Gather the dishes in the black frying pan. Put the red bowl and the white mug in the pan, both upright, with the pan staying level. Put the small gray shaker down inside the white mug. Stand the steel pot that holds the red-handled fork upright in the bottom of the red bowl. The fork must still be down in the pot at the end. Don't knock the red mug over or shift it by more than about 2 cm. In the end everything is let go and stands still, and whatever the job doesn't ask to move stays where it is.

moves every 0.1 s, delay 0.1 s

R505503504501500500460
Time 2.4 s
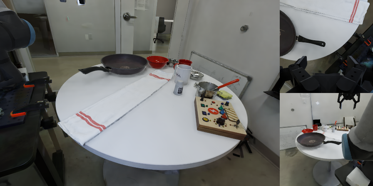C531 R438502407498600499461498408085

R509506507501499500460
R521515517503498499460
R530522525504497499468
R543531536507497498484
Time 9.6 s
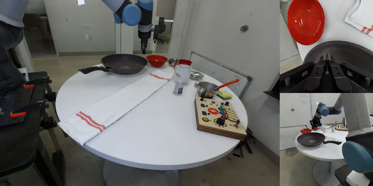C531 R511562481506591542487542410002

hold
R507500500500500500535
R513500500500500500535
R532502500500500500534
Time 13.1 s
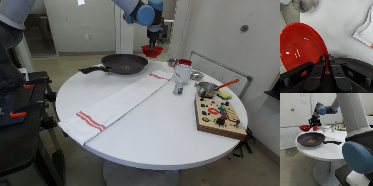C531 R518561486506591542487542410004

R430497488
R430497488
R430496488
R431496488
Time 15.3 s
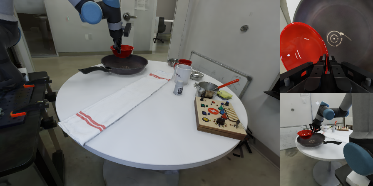C531 R472566477507590542487543410004

R500542499
R500534500
R500522500
R499517499
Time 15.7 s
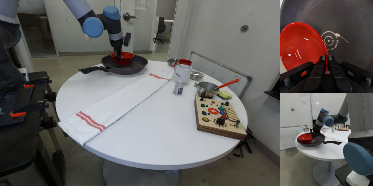C531 R472576477507590542487543410004

R499509499
R499506499
R500502500
R500502500
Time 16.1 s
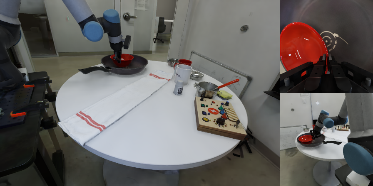C531 R472578477506590542487543410004

R500502500
hold
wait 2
R501500500500500500528
R501500500500500500528
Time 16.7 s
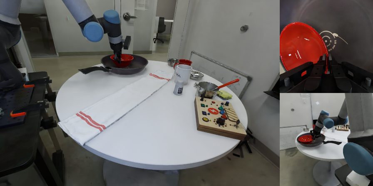C531 R472578477506591542487542410010

R500494497500500500528
R499488494500500500515
R501474488
R503466483499500500500
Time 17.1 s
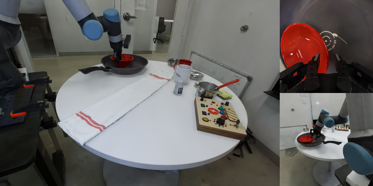C531 R472575476506591542487542410032

R521467481497500500500
R537475482494500501500
R559483483492500501500
R567485481490500501500
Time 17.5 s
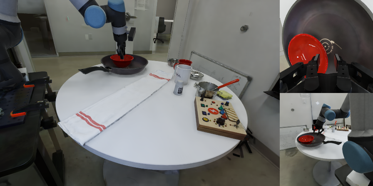C531 R483565469505593537487537408032

R573486481490500501500
R573487480490500502500
R573487481490500502500
R573487480489500501500
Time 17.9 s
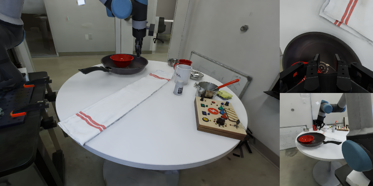C531 R509560463503597525486525404032

R572487480489500501500
R573487480489500501500
R573488480490500502500
R573487480490500502500
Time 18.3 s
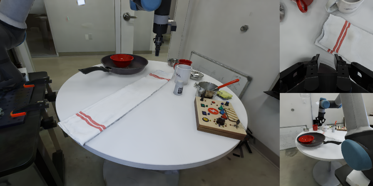C531 R539554455502599510486511402032

R565489482491501502500
R558490484491500501500
R538495489494500501500
R526497492496500501500
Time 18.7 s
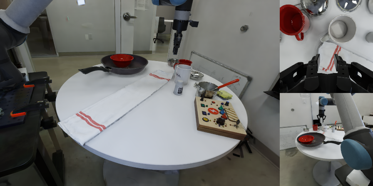C531 R557550451500600502486502401032

R510500496
R505500497
R500501498
hold
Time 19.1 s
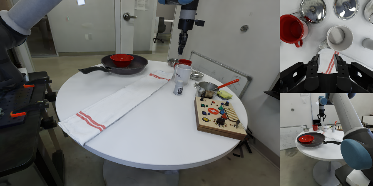C531 R559550450500600500485500401032

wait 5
R501503495
R502505491
R506511480
R508515472
R511522460
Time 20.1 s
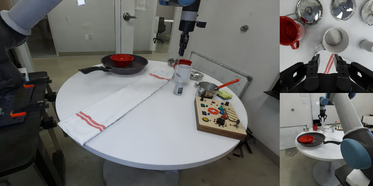C531 R562554442500600500485500401032

R513525455
R511530462
R508531473
R503531487
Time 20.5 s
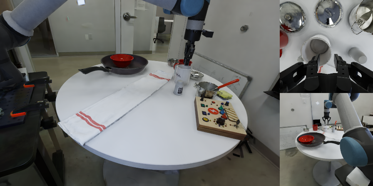C531 R565564430500600500485500401032

R502530494
R500522499
R500515500
R499507500
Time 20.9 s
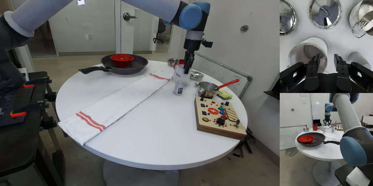C531 R566570429500600500485500401032

R500504500
R499502500
hold
hold
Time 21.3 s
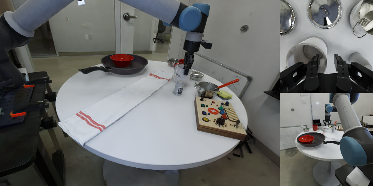C531 R565572429499600500485500401032

hold
R501500501500500499469
R501500501500500499469
R500500500500500500470
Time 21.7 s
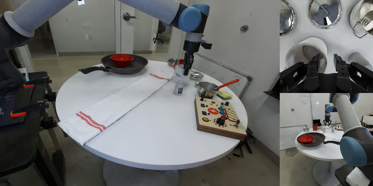C531 R566572429500600500485500401015

R500499500500500500485
R500499501500500500493
R501499501500500499493
R500499500500500500493
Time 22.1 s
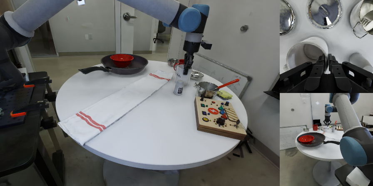C531 R565572429500600500485500401007

hold
R500492500
R500487500
R498471501
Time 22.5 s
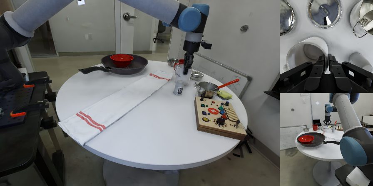C531 R565570429499600500485500401007

R497460502500501500493
R483459507500506499493
R471467512500511499493
R453477519500516499493
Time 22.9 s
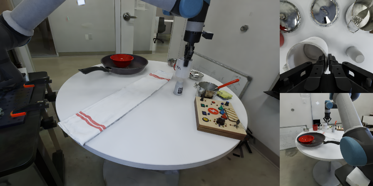C531 R560559431500600500479500402007

R446481522500519500493
R438486525500521500493
R438487525500521499493
R437490525500521499493
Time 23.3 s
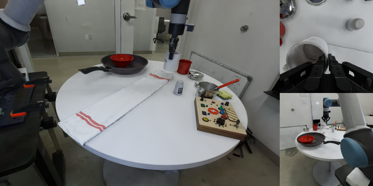C531 R539554439499600500456500410007

R438491524500521499493
R437493524500522500493
R437495524500521500493
R437497524500521500493
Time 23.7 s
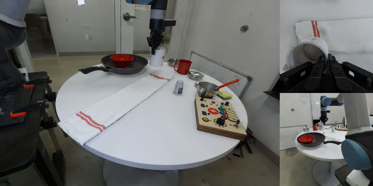C531 R513552448500600500431500428007

R437498525500521499493
R437498525500522499493
R437499525500521500493
R444499521500519500493
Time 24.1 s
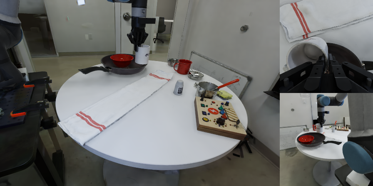C531 R494552455500600500416500446007

R451499519500516500493
R467499513501511499493
R477499509501507500493
R490499504500503500493
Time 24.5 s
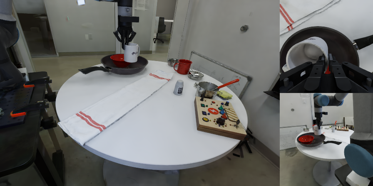C531 R480551461500600500409500460007

R495499502
hold
hold
hold
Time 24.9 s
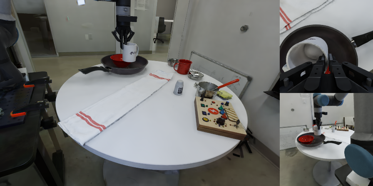C531 R479551461500600500408500461007

R500507500
R500514500
R499531500
R498543500500501500493
R498544500
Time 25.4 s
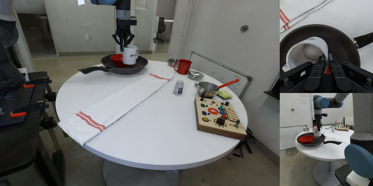C531 R479562461500600500408500461007

R498537500
R499524500
R498518500
R499509500
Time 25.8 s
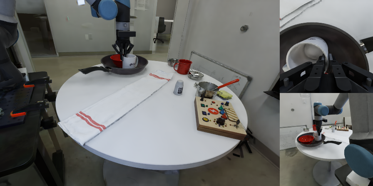C531 R479569461501600500408501462007

R499506500
R499503500
R499503500
R499502500
R499502500
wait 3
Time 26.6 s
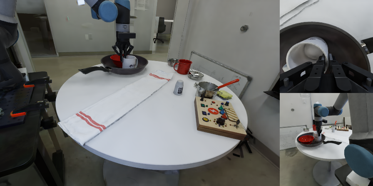C531 R479571461500600500408500461007

R500500500500500500519
R500500500500500500519
R500495500500500500519
R500489500500500500509
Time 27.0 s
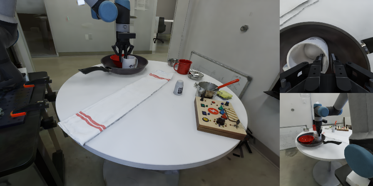C531 R478570461500600500408500461026

R501475499
R503465499
R513466492501496500526
R522475485501493499526
